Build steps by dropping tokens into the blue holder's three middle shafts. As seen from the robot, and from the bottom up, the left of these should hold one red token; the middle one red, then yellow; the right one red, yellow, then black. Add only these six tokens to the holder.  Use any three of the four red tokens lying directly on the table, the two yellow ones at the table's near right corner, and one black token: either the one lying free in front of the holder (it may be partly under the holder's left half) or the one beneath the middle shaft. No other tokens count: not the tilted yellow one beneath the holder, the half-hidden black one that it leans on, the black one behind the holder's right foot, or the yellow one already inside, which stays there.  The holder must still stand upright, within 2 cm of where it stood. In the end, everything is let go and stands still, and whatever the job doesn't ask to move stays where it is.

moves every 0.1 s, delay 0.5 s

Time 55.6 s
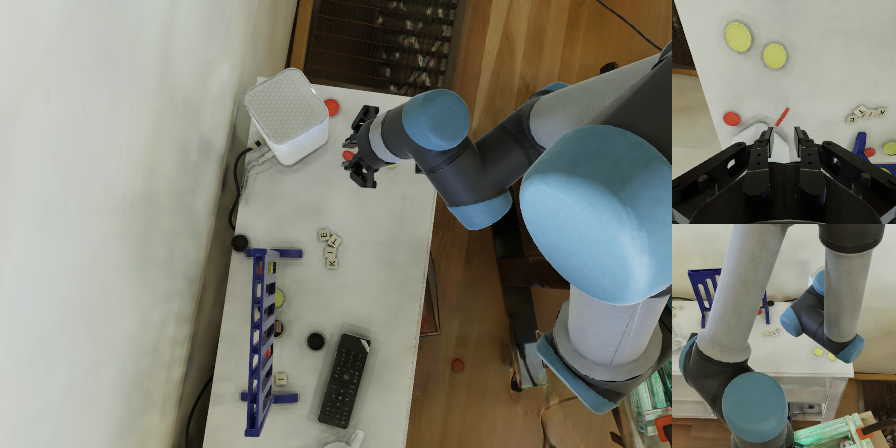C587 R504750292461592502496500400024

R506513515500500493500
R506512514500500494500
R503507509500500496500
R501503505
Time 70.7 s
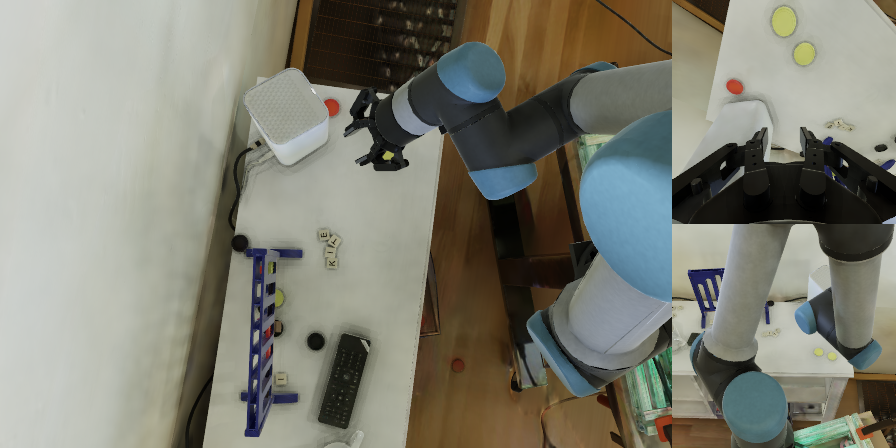C587 R508745299456589486541506409041

R477519514502497494500
R484513507501498496500
R490507503
R494504502
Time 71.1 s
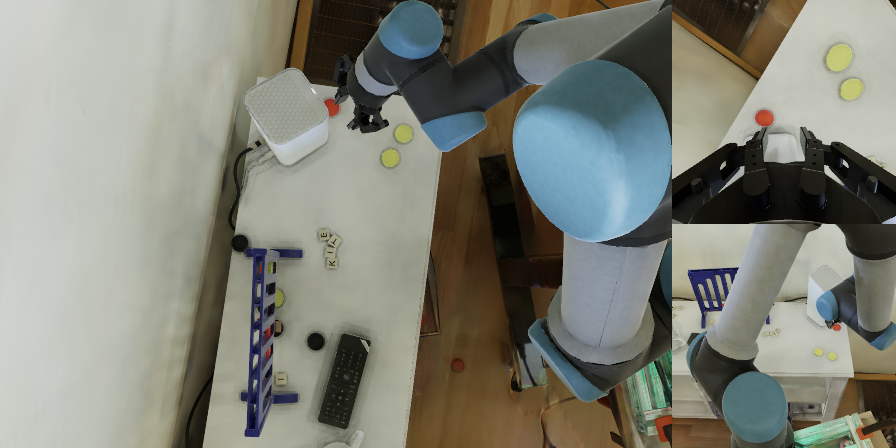C587 R503758316475596488548502412041

R496501501
R498500501
R498500501
hold
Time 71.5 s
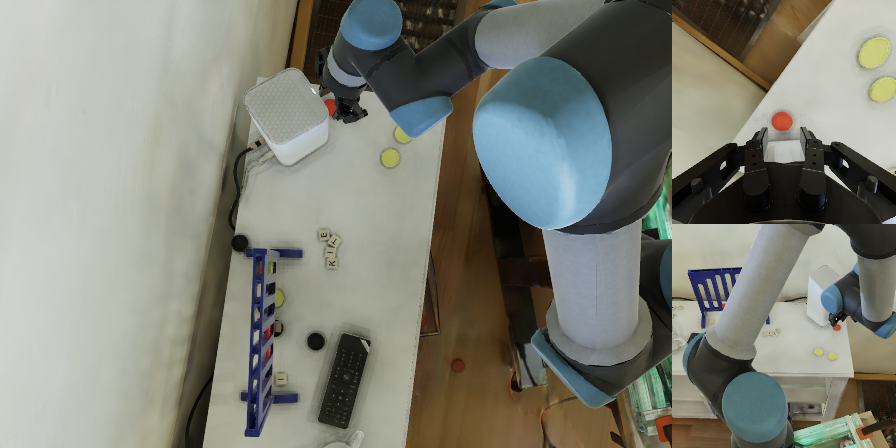C587 R497763320481598489550500413041

hold
hold
R500503500500501500500
R500506499500502500500
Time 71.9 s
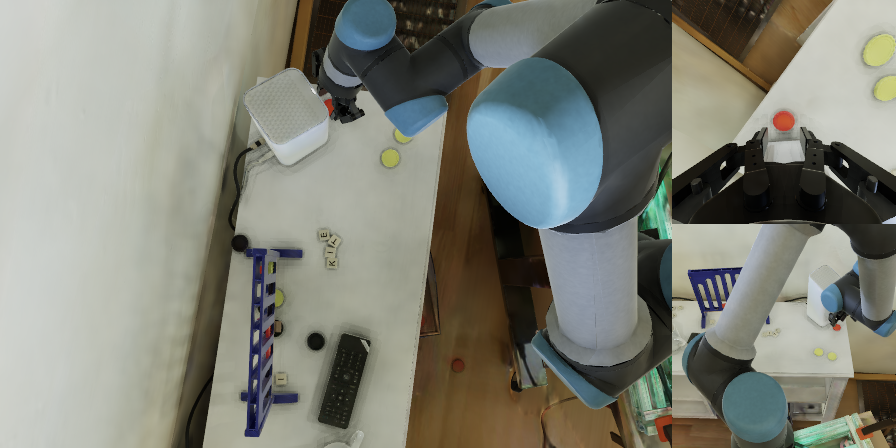C587 R496764320482598489550500414041

R500509499500504500500
R500512499500505500500
R501513499500505500500
R501513499500505500500
R501512499500503500500
